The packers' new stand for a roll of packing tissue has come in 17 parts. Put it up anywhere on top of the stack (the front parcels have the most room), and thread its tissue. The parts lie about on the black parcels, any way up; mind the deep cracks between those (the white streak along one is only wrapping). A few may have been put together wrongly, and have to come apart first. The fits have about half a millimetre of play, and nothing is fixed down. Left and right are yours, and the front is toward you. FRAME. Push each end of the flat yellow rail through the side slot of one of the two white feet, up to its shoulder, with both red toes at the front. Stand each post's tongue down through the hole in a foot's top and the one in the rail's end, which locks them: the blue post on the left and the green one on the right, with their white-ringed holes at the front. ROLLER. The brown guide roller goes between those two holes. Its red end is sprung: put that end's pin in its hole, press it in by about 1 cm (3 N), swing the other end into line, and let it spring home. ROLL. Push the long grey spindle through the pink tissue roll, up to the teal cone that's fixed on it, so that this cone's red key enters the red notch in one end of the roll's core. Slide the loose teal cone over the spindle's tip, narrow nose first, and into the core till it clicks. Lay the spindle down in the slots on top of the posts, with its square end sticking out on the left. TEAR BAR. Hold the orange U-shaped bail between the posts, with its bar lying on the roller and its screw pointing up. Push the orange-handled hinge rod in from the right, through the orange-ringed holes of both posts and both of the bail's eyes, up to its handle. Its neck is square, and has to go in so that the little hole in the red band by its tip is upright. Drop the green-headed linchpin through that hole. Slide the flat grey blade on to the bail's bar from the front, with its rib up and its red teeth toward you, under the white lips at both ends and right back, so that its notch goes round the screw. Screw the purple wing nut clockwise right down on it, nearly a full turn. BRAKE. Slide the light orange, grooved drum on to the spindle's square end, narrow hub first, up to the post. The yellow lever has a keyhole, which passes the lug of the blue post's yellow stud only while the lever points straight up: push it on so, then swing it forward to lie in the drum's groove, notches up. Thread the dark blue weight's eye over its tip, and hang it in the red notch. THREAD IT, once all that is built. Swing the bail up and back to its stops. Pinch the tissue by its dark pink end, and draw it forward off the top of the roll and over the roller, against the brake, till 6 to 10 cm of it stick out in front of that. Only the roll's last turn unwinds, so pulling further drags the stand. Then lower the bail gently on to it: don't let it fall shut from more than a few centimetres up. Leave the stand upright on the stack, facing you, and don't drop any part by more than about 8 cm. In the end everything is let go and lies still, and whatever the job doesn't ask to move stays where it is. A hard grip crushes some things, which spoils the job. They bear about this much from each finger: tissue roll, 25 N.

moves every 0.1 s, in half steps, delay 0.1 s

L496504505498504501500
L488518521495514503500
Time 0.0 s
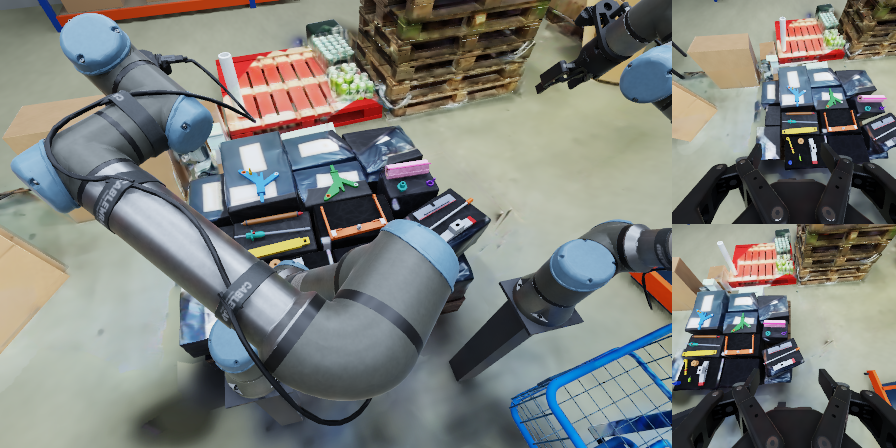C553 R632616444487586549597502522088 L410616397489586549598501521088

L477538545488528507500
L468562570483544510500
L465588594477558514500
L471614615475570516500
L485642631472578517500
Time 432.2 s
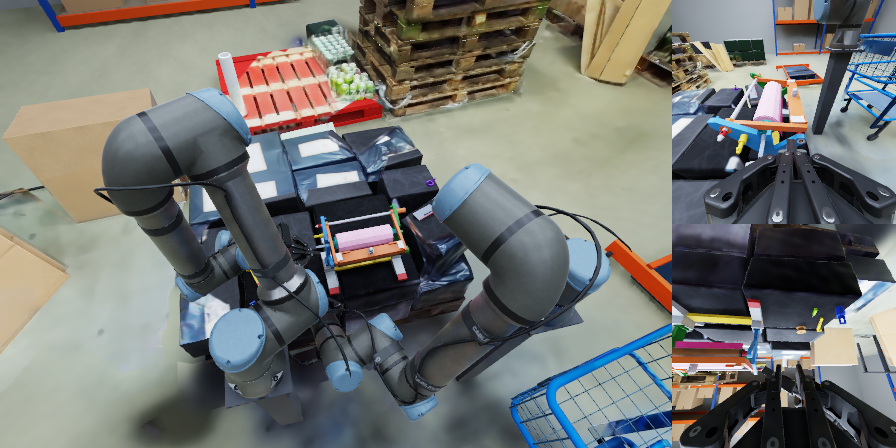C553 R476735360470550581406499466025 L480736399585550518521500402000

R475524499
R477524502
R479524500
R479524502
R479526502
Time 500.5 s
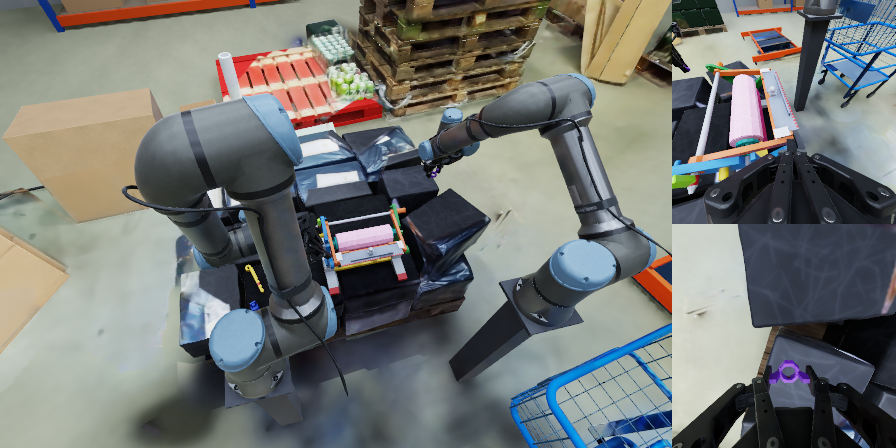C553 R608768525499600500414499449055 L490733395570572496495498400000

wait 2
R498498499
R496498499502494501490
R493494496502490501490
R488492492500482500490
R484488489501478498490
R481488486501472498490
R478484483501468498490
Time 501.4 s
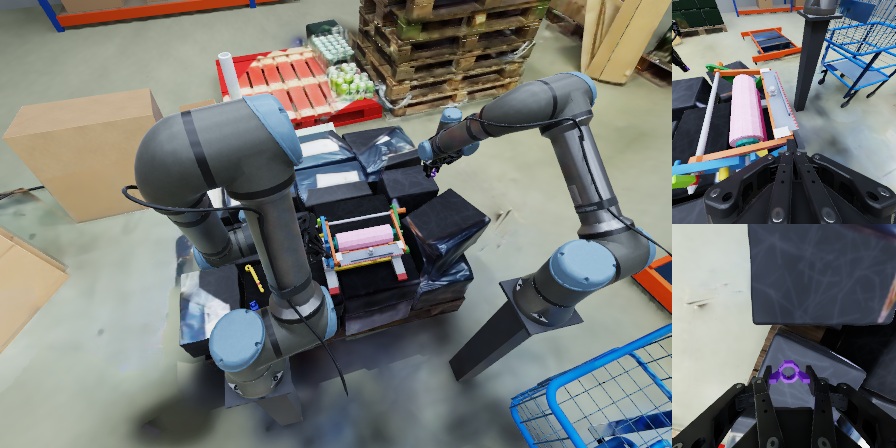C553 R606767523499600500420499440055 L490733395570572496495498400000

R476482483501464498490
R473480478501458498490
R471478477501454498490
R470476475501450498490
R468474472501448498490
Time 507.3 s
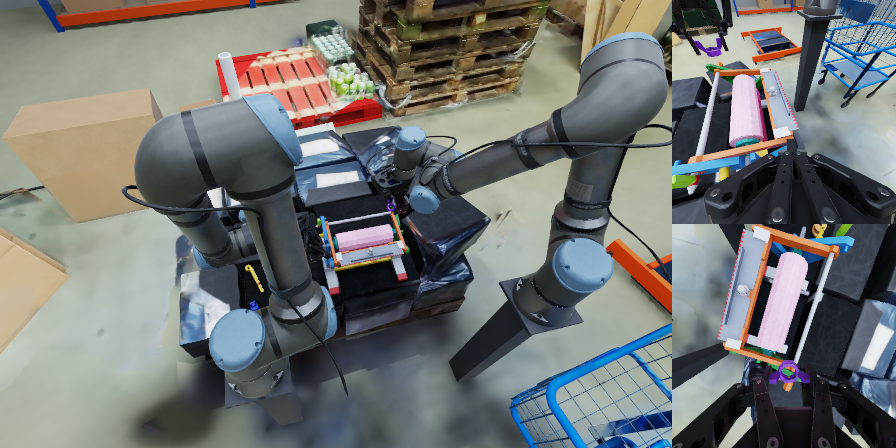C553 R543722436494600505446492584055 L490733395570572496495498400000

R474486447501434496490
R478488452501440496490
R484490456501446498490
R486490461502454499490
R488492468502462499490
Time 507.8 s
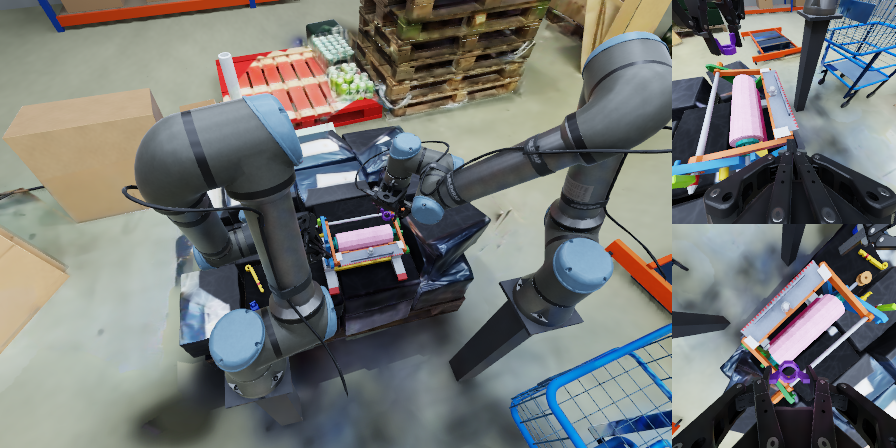C553 R538719425494600503413493548055 L490733395570572496495498400000

R490494478502472501490
R496498486500484500490
R497498495500494500490
hold
hold
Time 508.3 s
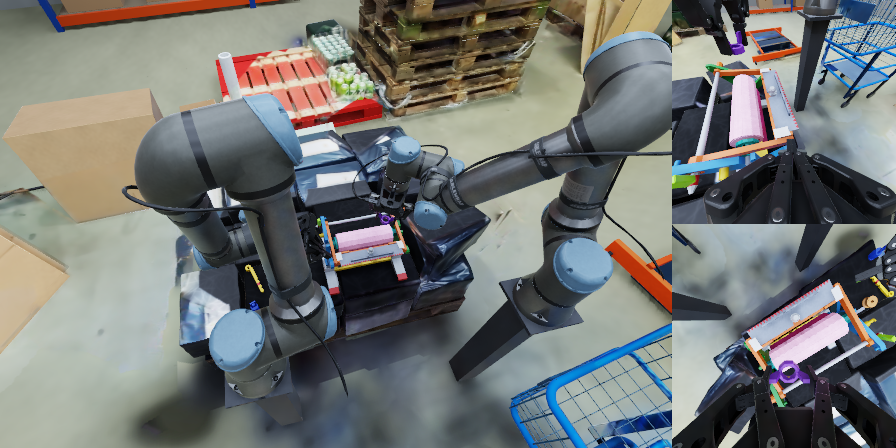C553 R537718421494600503406493533055 L490733395570572496495498400000

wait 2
R493498490500484500490
R487500480501466498490
R481502472501454498490
R482502474502456499490
R482504474502456499490
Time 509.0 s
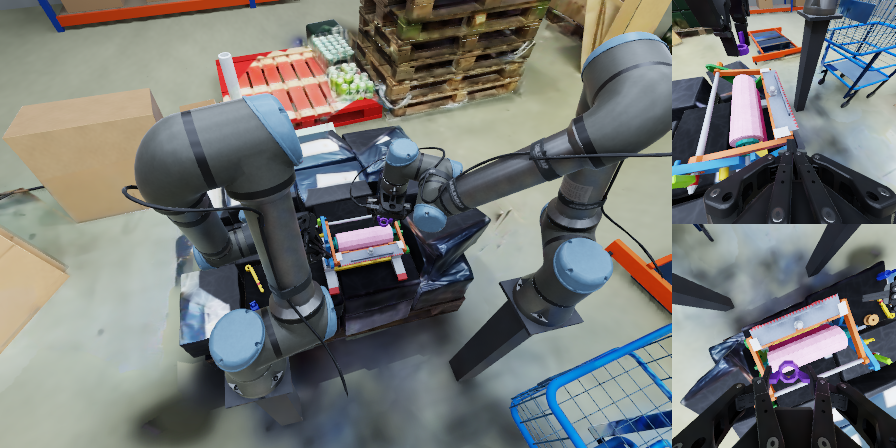C553 R534718417494600503401494514055 L490733395570572496495498400000

R484506475502456499490
R486508477501456498490
R486508477501456498490
R488510478503456497490
R486508477502456499490
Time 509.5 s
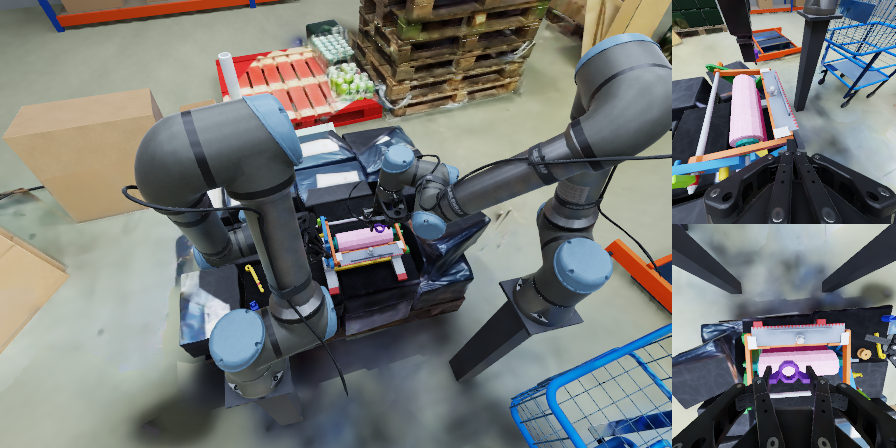C553 R531719412494600502402495479055 L490733395570572496495498400000

R487512480502456499490
R489514480501456498490
R489514480503454497490
R490514483503456497490
R488514482503456497490
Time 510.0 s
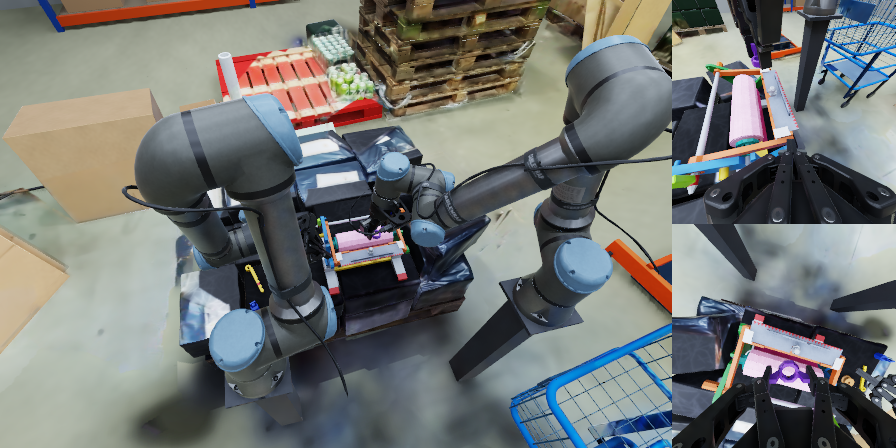C553 R528721407495600502416497446055 L490733395570572496495498400000

R490516485501456498490
R490516485502456499490
R491516487502458499490
R496514491502472499490
R498514493501474498490
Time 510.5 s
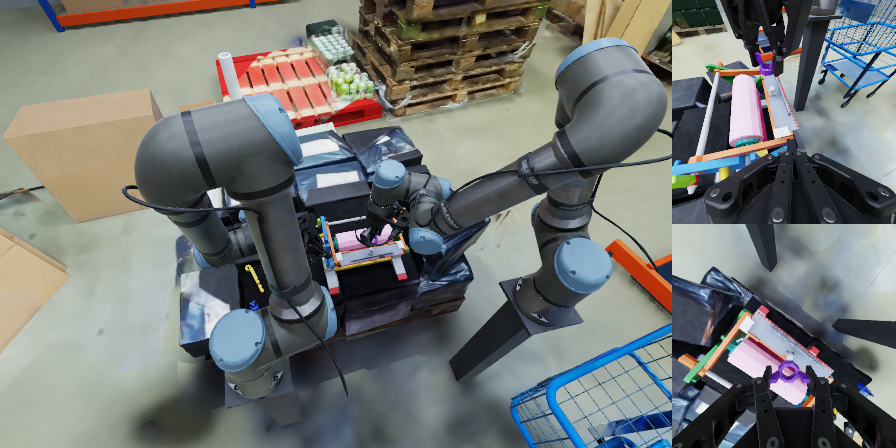C553 R525723404495600502439499421055 L490733395570572496495498400000

R498514493501474498490
R498516491501470498490
R499514496501484498490
R501514498500494500490
R502514499
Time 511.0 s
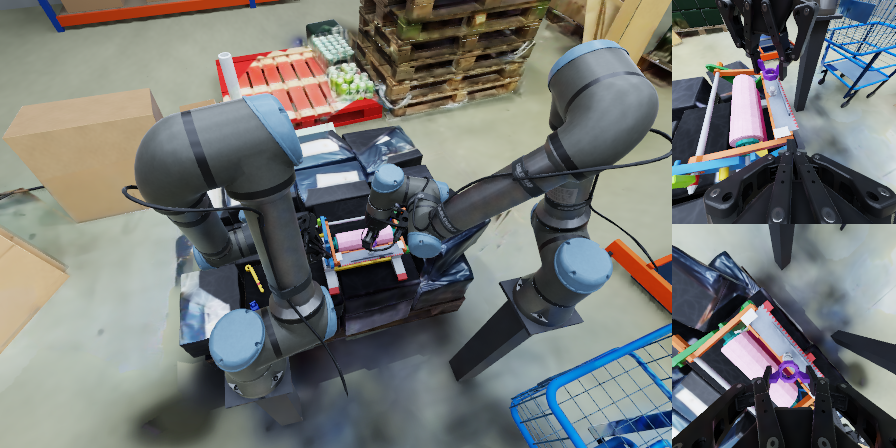C553 R524726403496600502453500411055 L490733395570572496495498400000

R500512500
R502512499
R502512501
R502510501
R502510499
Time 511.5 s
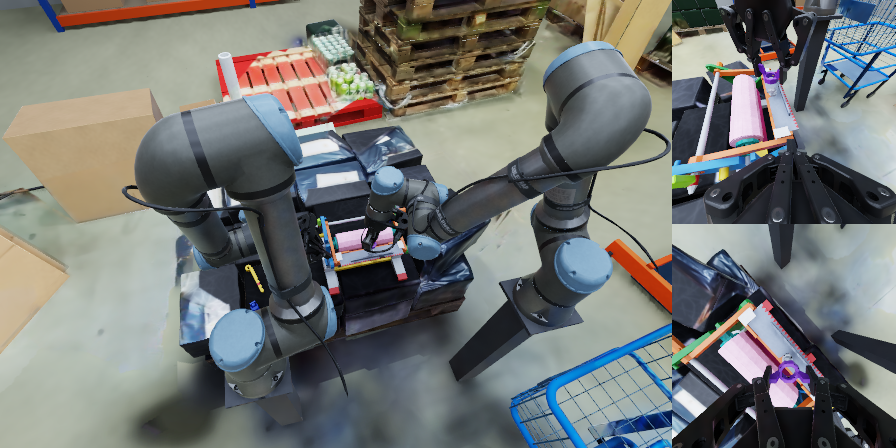C553 R524728403495600502453500411055 L490733395570572496495498400000

R502508499
R502510499
R504510501
R504510501
R504508499
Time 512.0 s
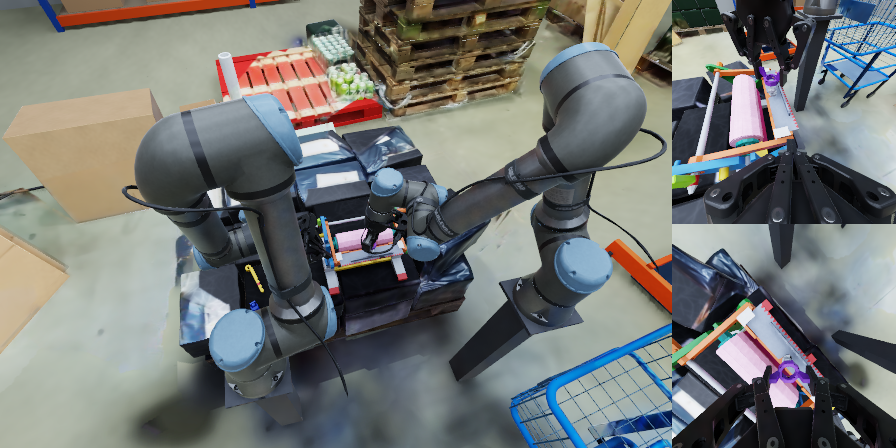C553 R524729403495600502454500411055 L490733395570572496495498400000

R502508499
R502510499
R502510501
R502510501
R502508501
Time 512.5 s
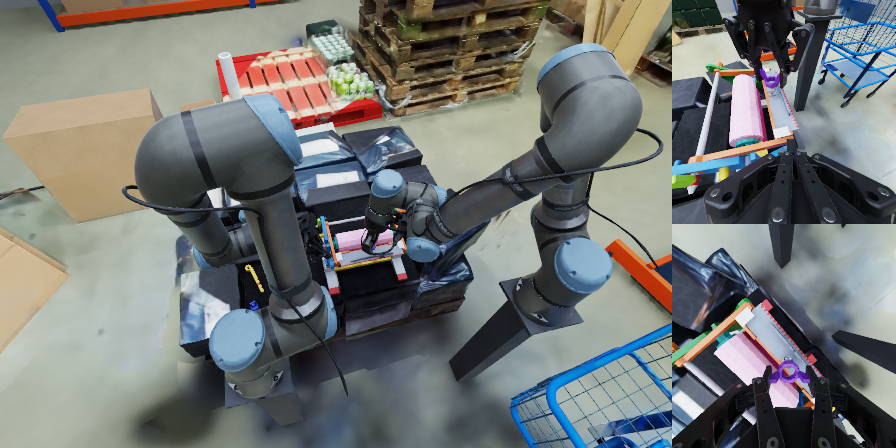C553 R524730403495600502454500411055 L490733395570572496495498400000

R502506499
R504504499
R502504499
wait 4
R500504500
R500504500
R499506502
R498504501498500499490
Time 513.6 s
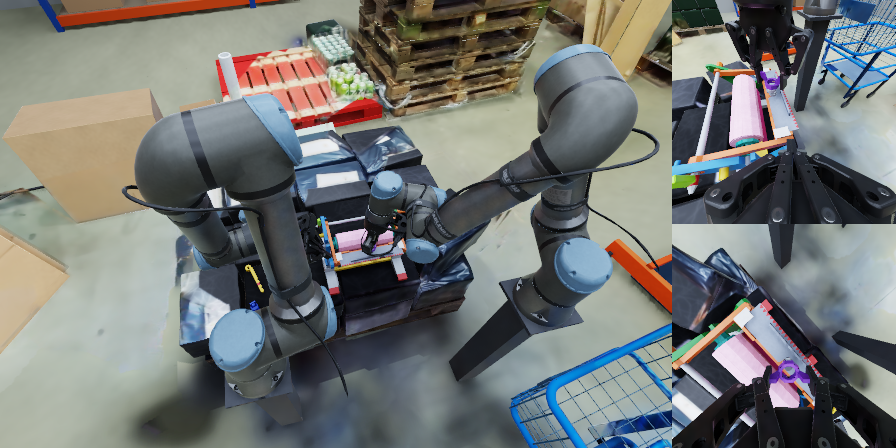C553 R524732403496600502453500411055 L490733395570572496495498400000

R498506501
hold
hold
hold
hold
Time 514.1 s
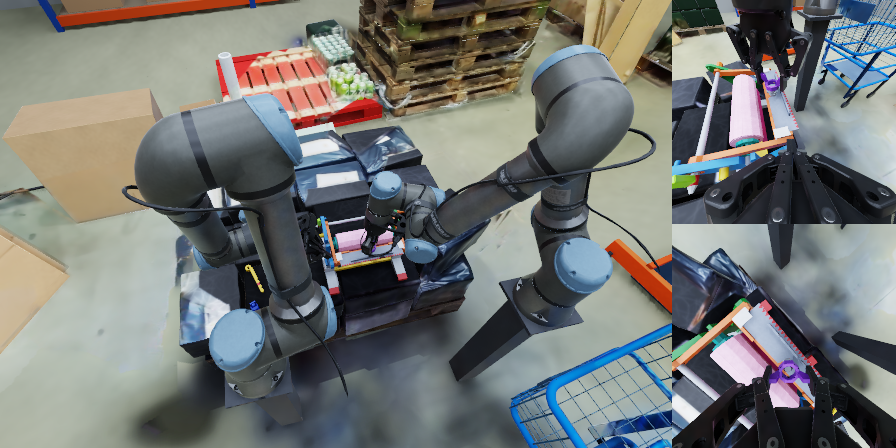C553 R524733403496600501453499411055 L490733395570572496495498400000

hold
R500504500
R500508500
R500510500
R502510501
R502508501
R502506499
R502506499
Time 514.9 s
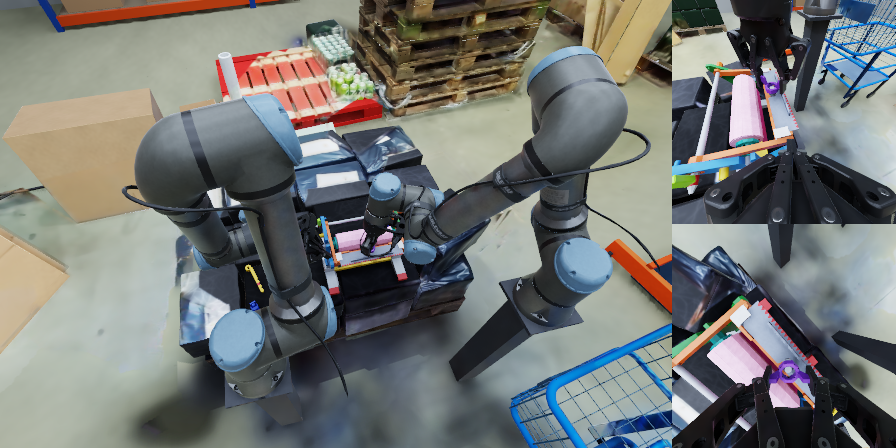C553 R524734403496600501453499411055 L490733395570572496495498400000

R502508499
R502506499
R502506499
R502506499
R502506501
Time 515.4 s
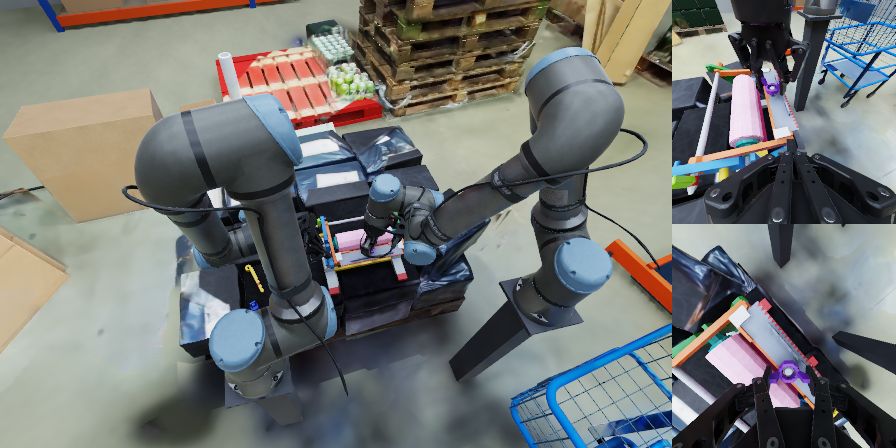C553 R524735403496600501453499411055 L490733395570572496495498400000

R502506501
R502504499501500498514
R502502499501500498506
R502500499501500498506
hold
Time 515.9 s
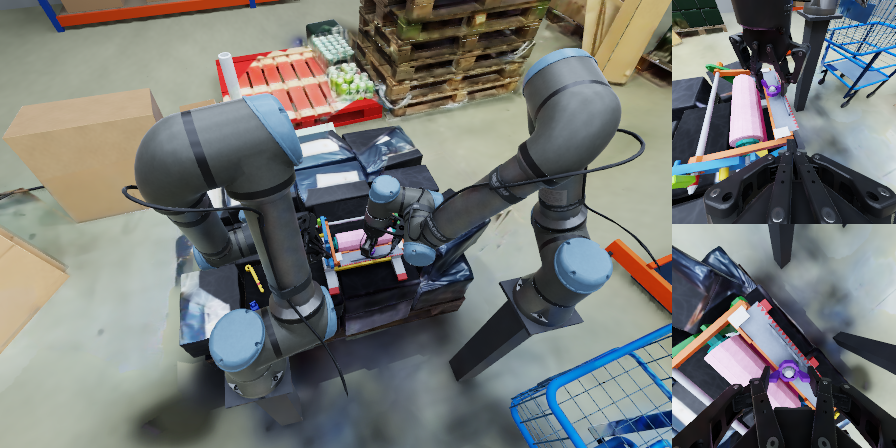C553 R524736403497600502453500411061 L490733395570572496495498400000

hold
hold
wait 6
R500494500499500496500
R502488501500502492500
R502490501500502494500
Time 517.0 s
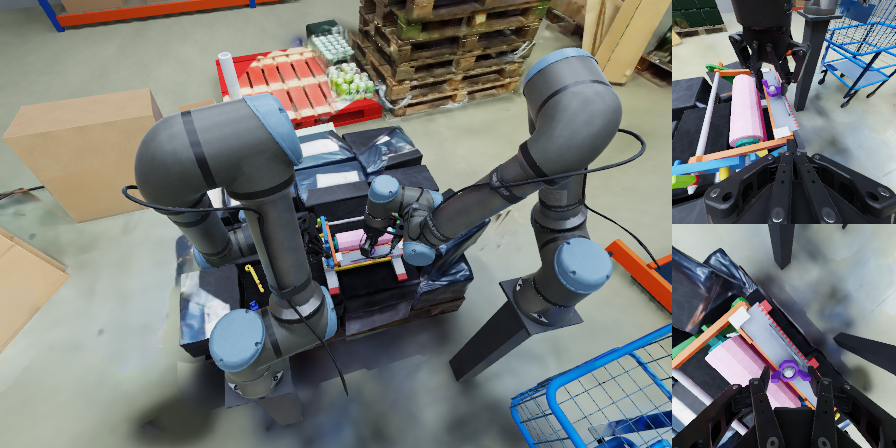C553 R524736403498600501453500412060 L490733395570572496495498400000

hold
hold
hold
hold
R500502500500500500460
R500502500500500500460
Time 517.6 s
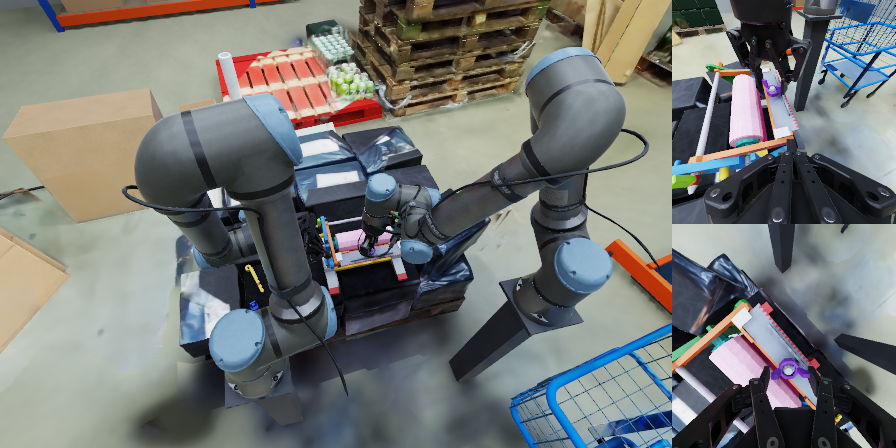C553 R524735403500600502453501412060 L490733395570572496495498400000

R500502500500500500460
R502502501500500500460
R502502501500500500460
R502502501500500500460
hold
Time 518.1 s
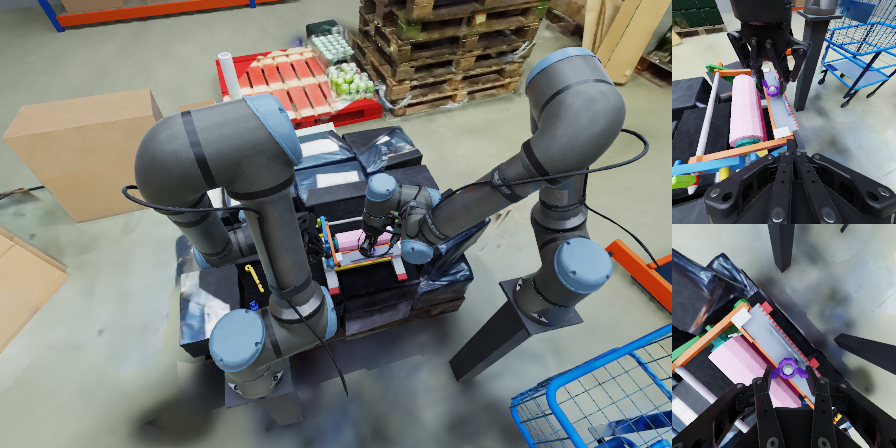C553 R524735403500600501453501412054 L490733395570572496495498400000

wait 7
R502502501500516500490
R502502501500532500490
R502502501500544500490
R502502501500542500490
R500502500500542500490
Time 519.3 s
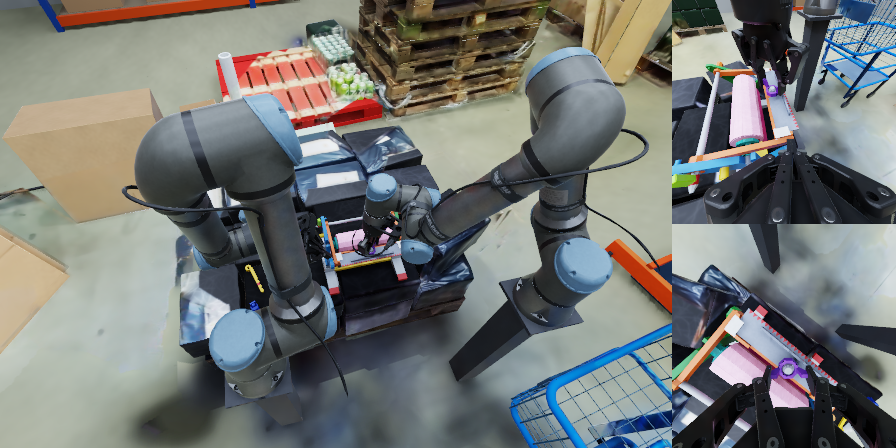C553 R524735403499600501437501423054 L490733395570572496495498400000

R500502500500544500490
R501502498500544500490
R501502498500544500490
R501502498498542499490
R500502500498544499490
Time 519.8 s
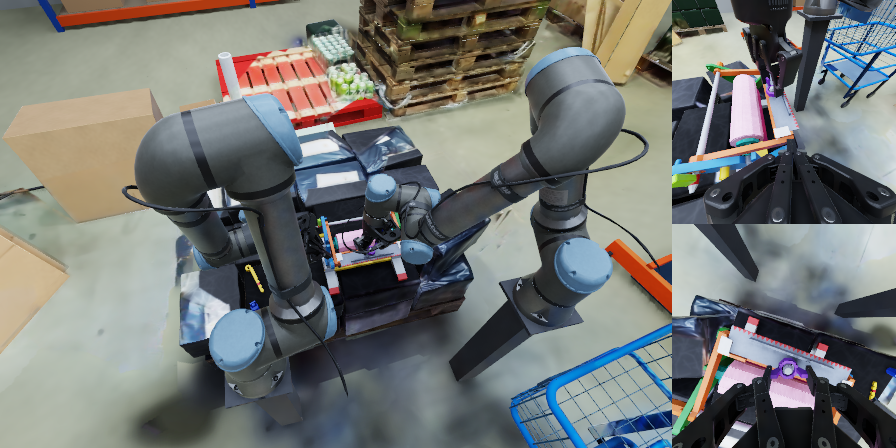C553 R524735403499600501414500449054 L490733395570572496495498400000

R500502500500544500490
R500500500500544500490
R500500500500544500490
R500500500500544500490
R498500499500544500490
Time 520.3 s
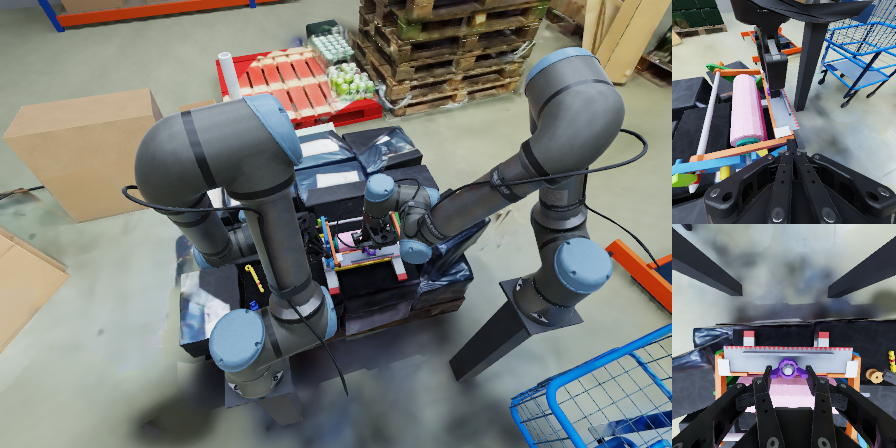C553 R524735403500600501402500481054 L490733395570572496495498400000

R498500499500544500490
R498500499500544500490
R498500499500544500490
R498500499500542500490
R498500499499542502490
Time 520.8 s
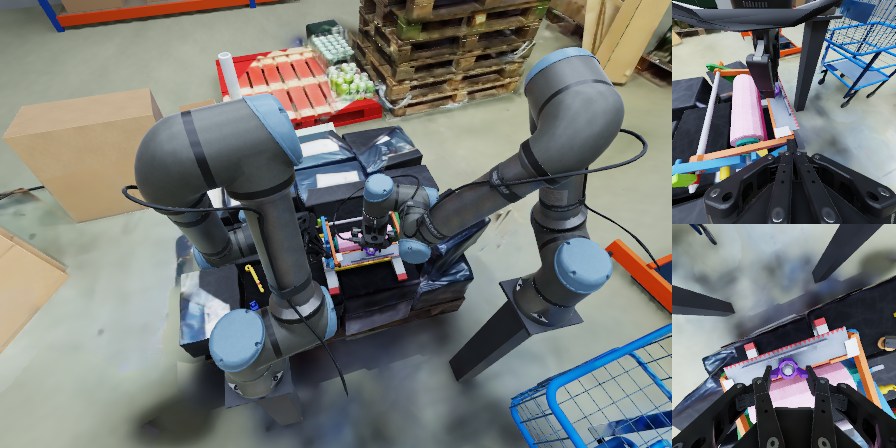C553 R525735403500600501401500516054 L490733395570572496495498400000

R498500499499528502490
R498500501500512500490
hold
hold
hold
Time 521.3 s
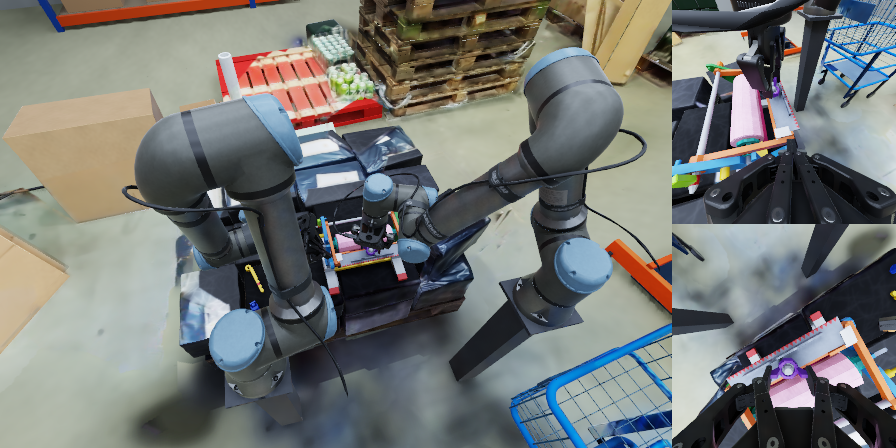C553 R524735403500600501405500531054 L490733395570572496495498400000

hold
R498500499499516502490
R498502499499532502490
R498500499499544502490
R502500501500544500490
R502500501500544500490
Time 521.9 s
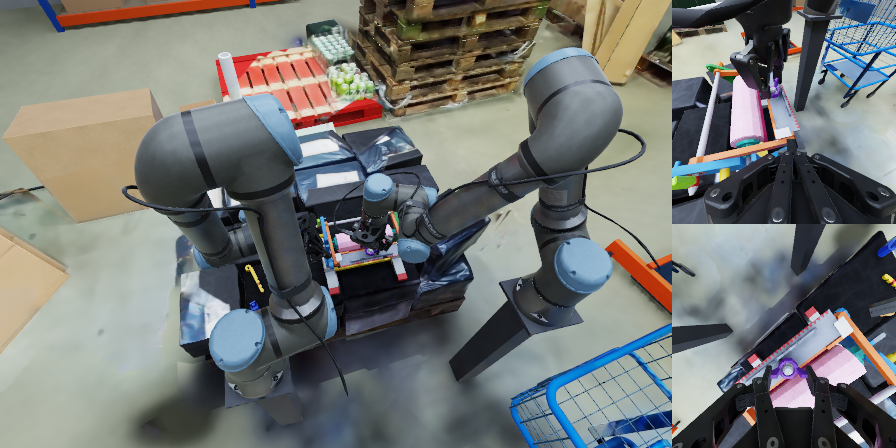C553 R524735403499600501412499548054 L490733395570572496495498400000

R500500500500544500490
R500500500500544500490
R498500499500544500490
R500500500499544502490
R498500499499546502490
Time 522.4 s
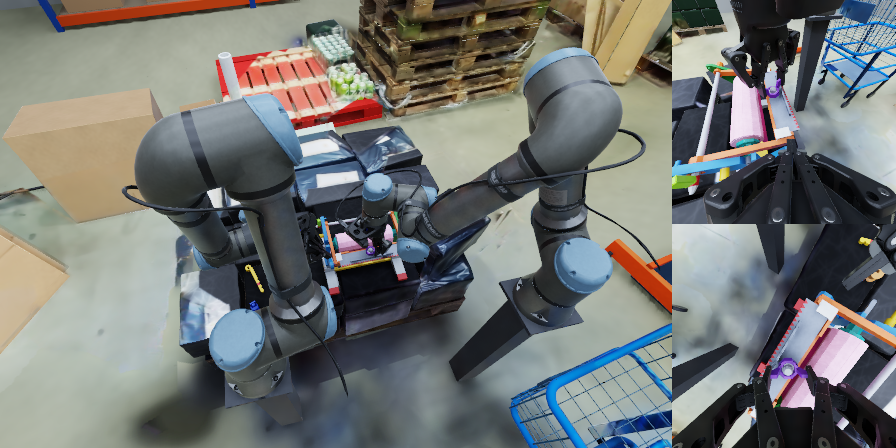C553 R524735403500600502434499576054 L490733395570572496495498400000

R500500500499546502490
R500500500500544500490
R500500500500544500490
R500500500500544500490
R500500500500546500490
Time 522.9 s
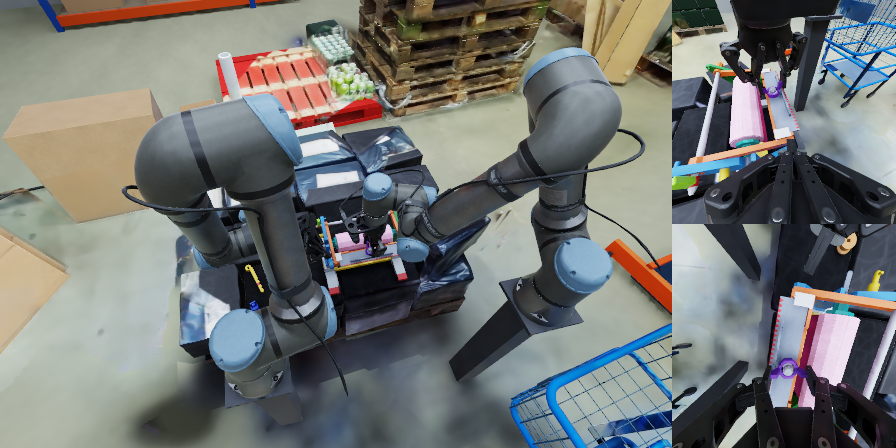C553 R524735403500600502465498594054 L490733395570572496495498400000

R500500500499544502490
R500500500499544502490
R500502500499544502490
R500502500498546499490
R500502500498546499490
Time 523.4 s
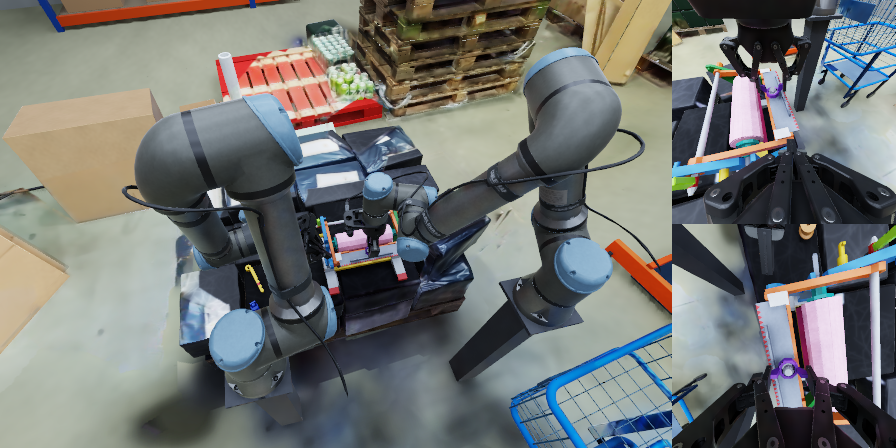C553 R524736403499600502500498600054 L490733395570572496495498400000

R500500500500544500490
R500500500500544500490
R500500500500544500490
R500500500499544502490
R500500500499544502490
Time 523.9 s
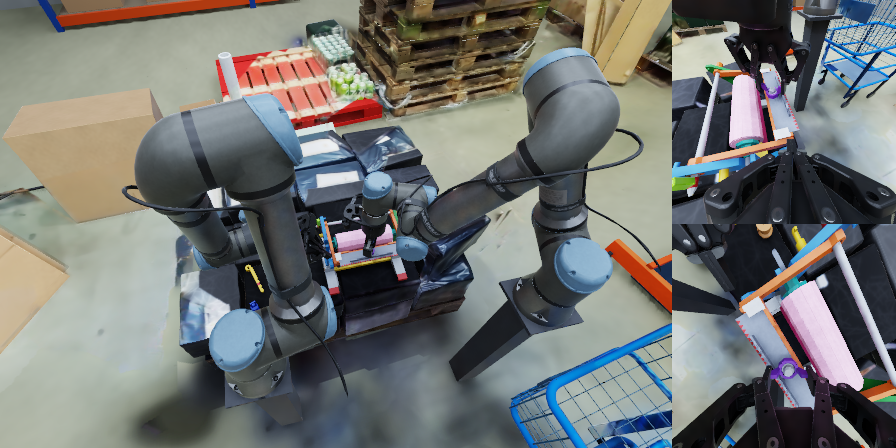C553 R524736403500600501535499594054 L490733395570572496495498400000

R500500500499544502490
R502500501500546500490
R502500501500546500490
R502502501500544500490
R500502500500544500490
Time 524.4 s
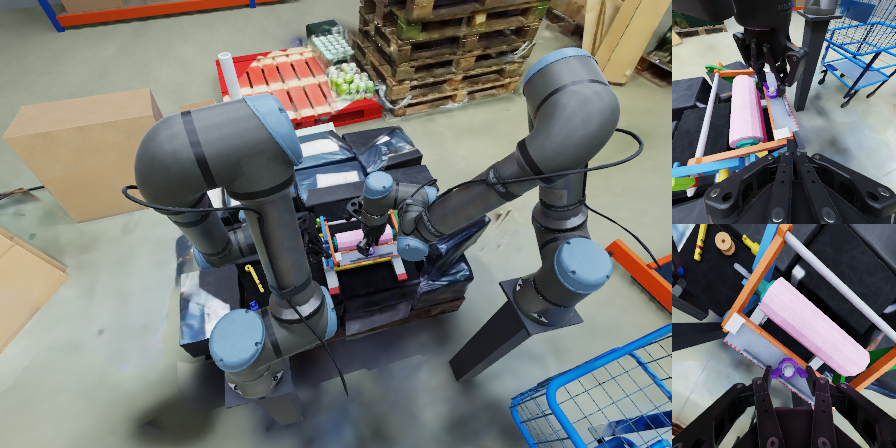C553 R524736403500600501565499576054 L490733395570572496495498400000

R500502500500544500490
R502500501500546500490
R500500500499544502490
R502500501499544502490
R502500501500544500490
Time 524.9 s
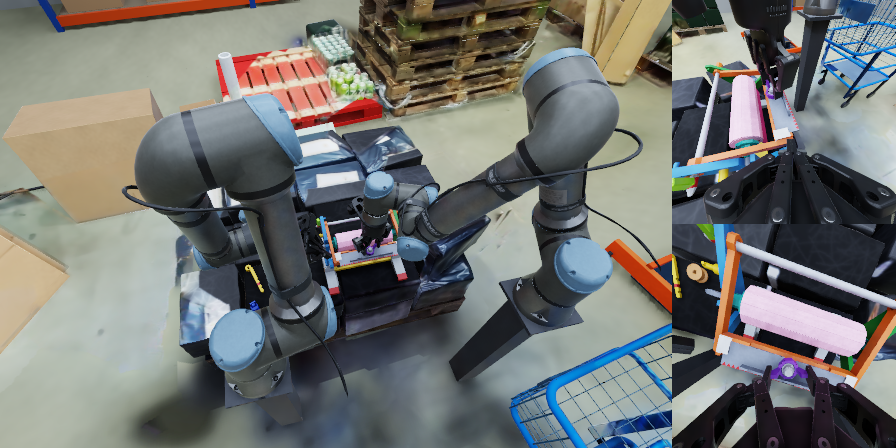C553 R524736403500600501588500548054 L490733395570572496495498400000

R502502501500544500490
R502502501500544500490
R500500500502544501490
R502502501500546500490
R502502501500546500490
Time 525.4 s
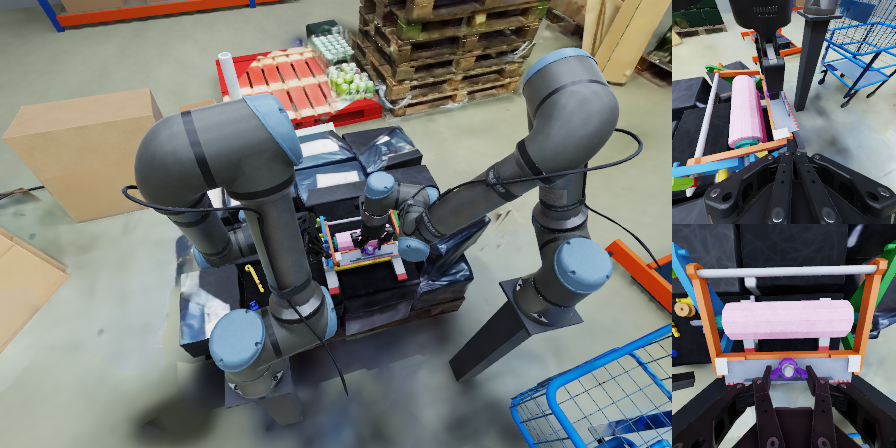C553 R524736403500600501599500515054 L490733395570572496495498400000

R502502501499544502490
R504502501500544500490
R504500501500544500490
R502500501500546500490
R502500501500546500490
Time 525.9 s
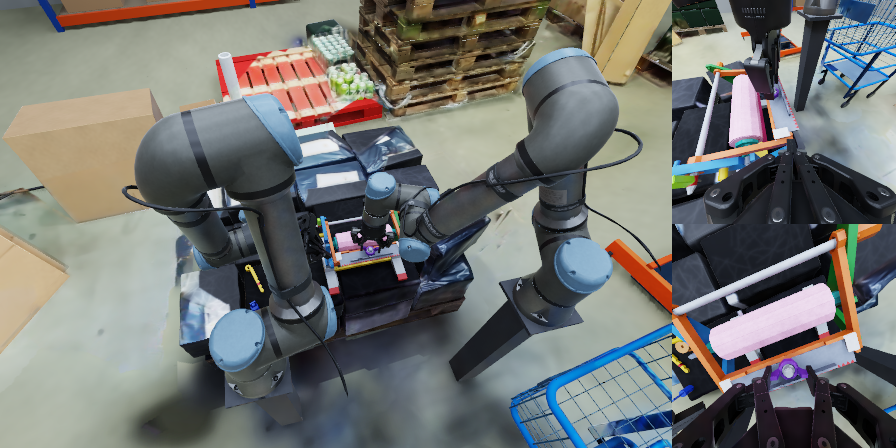C553 R524736403500600501598500480055 L490733395570572496495498400000

R500500500500544500490
R502500499500528500490
R501500498500512500490
hold
hold
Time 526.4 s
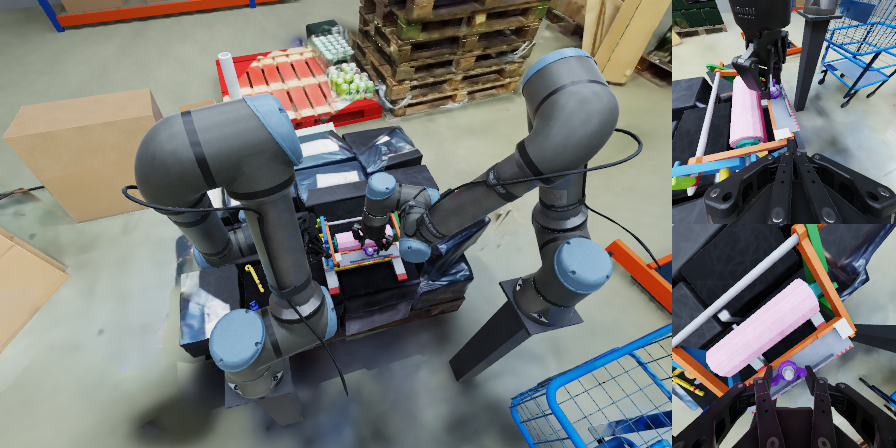C553 R524736403500600501591501458052 L490733395570572496495498400000

hold
R500500500500500500518
R500500500500500500518
R500500500500500500518
R500500500500500500512
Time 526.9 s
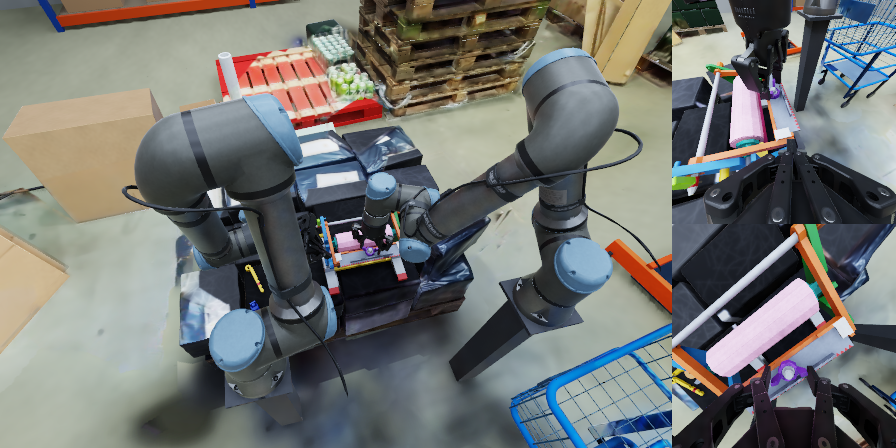C553 R524736403500600501591501457064 L490733395570572496495498400000

hold
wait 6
R500488500
R501476502
R499466502
R499464502
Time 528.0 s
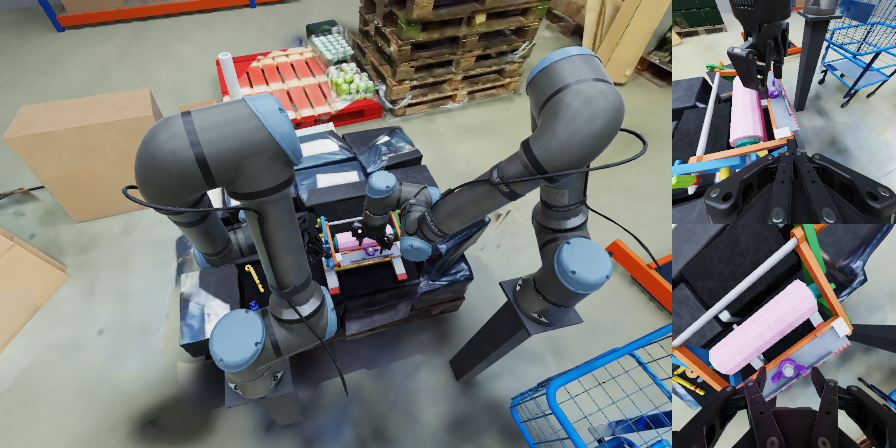C553 R524734403500600501591500457070 L490733395570572496495498400000

R498464501
R499476502
R498476501
R500474500
R500464500
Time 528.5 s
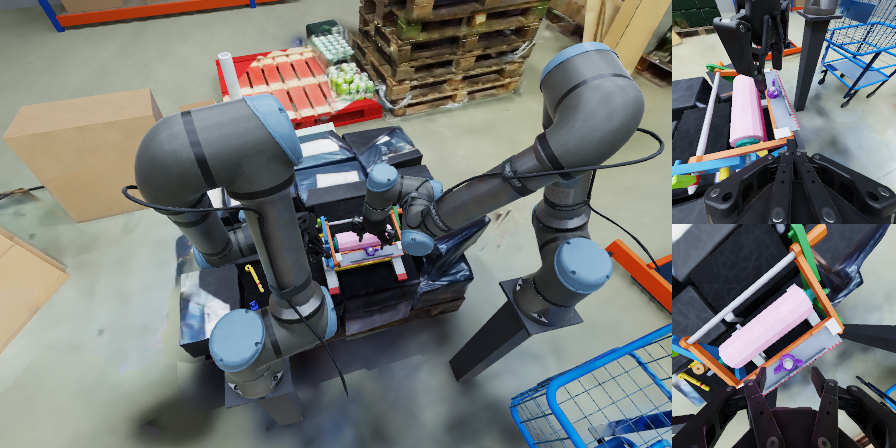C553 R524728403500600501591500457070 L490733395570572496495498400000

R500476500
R498486501
hold
hold
hold
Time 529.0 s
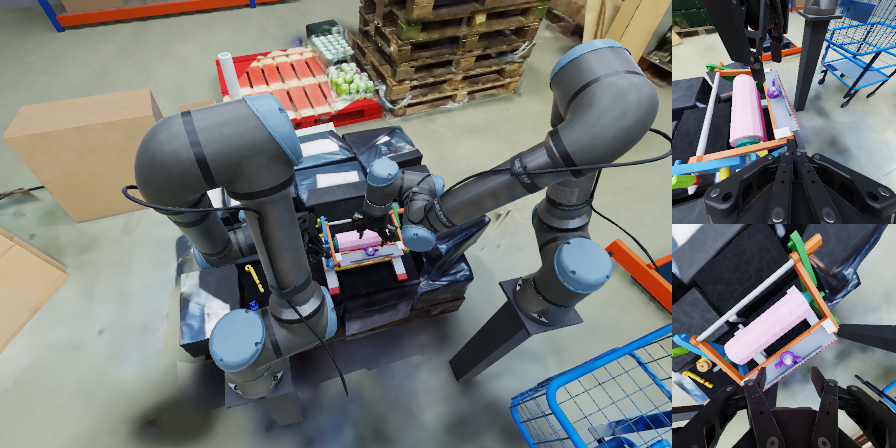C553 R524724403500600501591500457070 L490733395570572496495498400000

hold
L500500500500500500540
L500500500500500500540
L500500500500500500540
L500500500500500500540
L500500500500500500535
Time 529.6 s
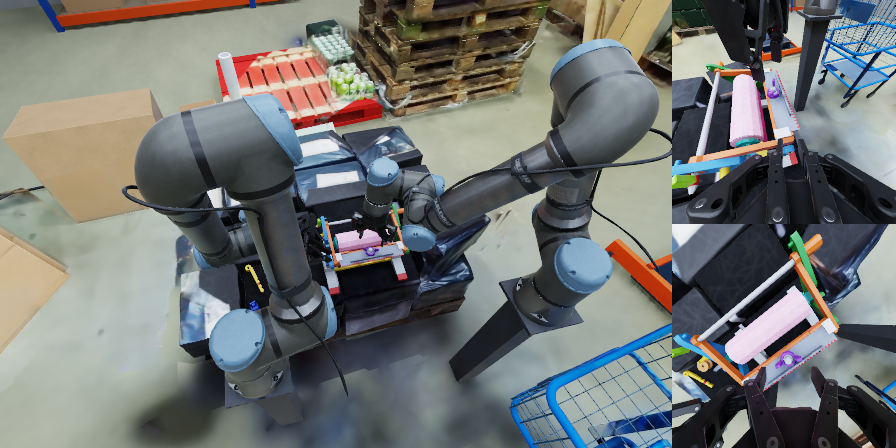C553 R524724403500600501591501457070 L490733395570572496495498400033

L500500500500500500522
L500500500500500500510
hold
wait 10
L477514506505510510500
L429540523518534530500
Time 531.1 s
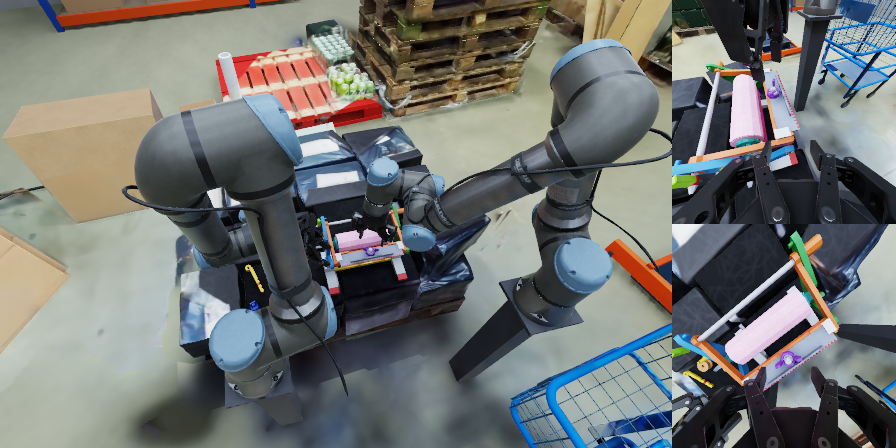C553 R524724403500600501591501457070 L489733395569572496495499400062

L382558543527556549500
L387550545522554546500
L439524524512528524500
L483508508503508505500
hold
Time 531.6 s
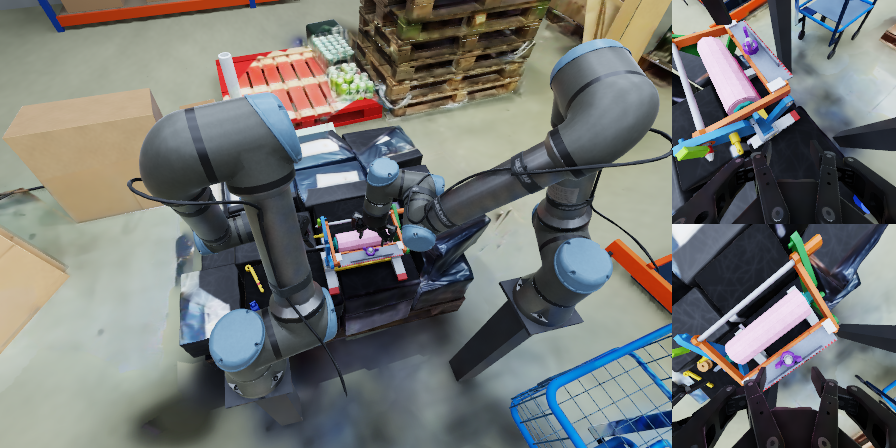C553 R524724403500600501591501457070 L471742401546588489465507407062

hold
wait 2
L491504504501502502500
L479510507502506507500
L470514510505510510500
L470514512505510510500
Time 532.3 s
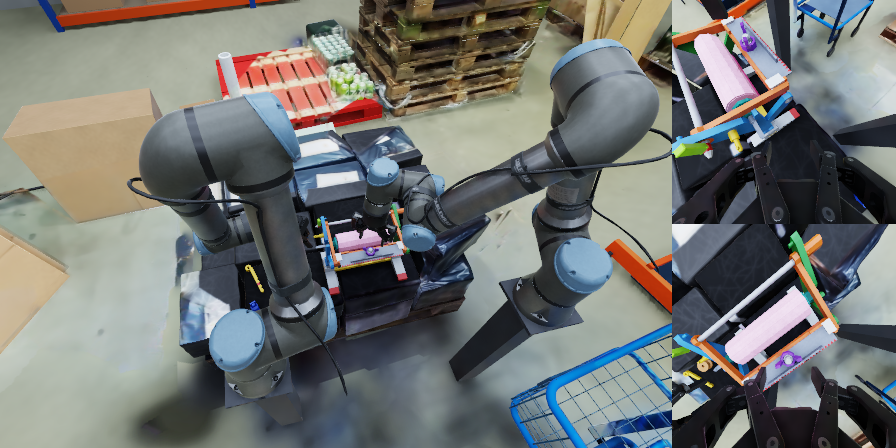C553 R524724403500600501591501457070 L469743402544589489463507408062

L471514513504510507500
L471514513504508507500
L474514511504508507500
L474514509504508507500
L473516509504510507500
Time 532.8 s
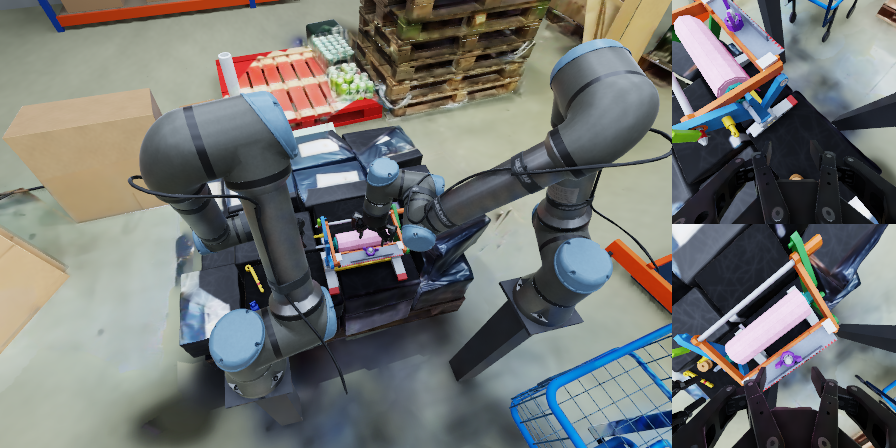C553 R524724403500600501591501457070 L463746405537592490456508411062

L472518511504510507500
L472518511504510509500
L472516511504508509500
L472516511504508507500
L472516511504508507500
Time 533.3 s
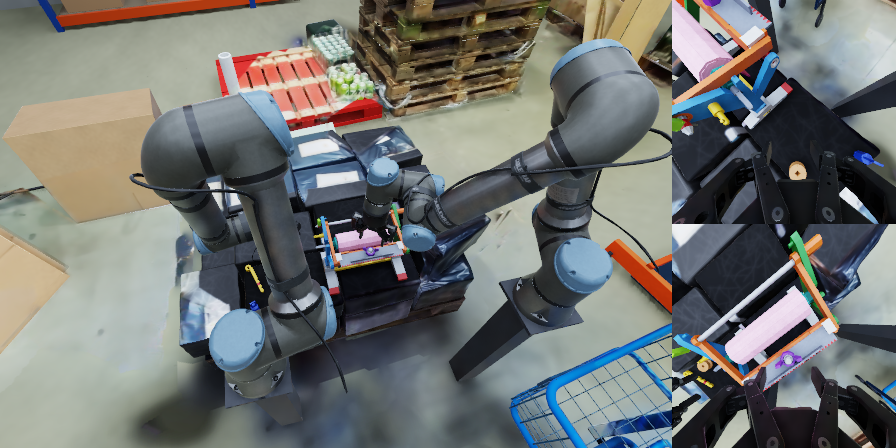C553 R524724403500600501591501457070 L456750407531595490449508415062

L481512509503506505500
L481512507502506507500
L481514509505508505500
L474520509504510507500
L474520509504510507500
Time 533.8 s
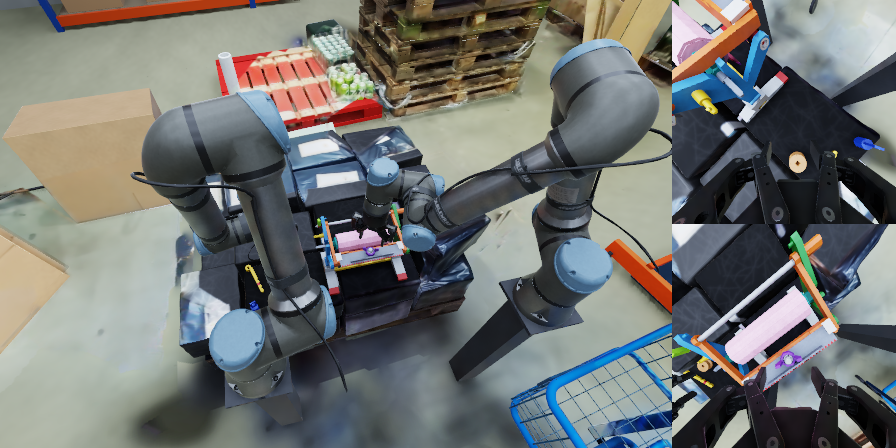C553 R524724403500600501591501457070 L451753409525596491443508418062

L473520509504508509500
L472520511505510510500
L474518511504508507500
L476520510504510507500
L477522508504508507500
